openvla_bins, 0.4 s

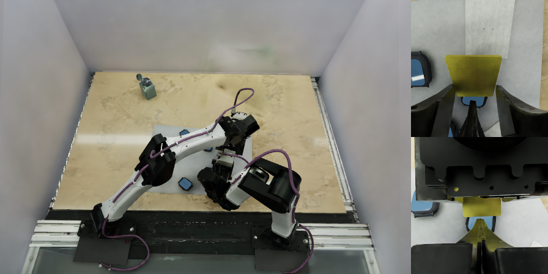R 80 90 1027, 26 -71 66, 96 25 -12, 0. L 96 49 1038, 7 7 99, 97 23 -9, 53. Camera 966, 2 -50 -86

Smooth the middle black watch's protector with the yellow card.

128 128 128 128 127 129 0 134 117 128 141 131 126 37
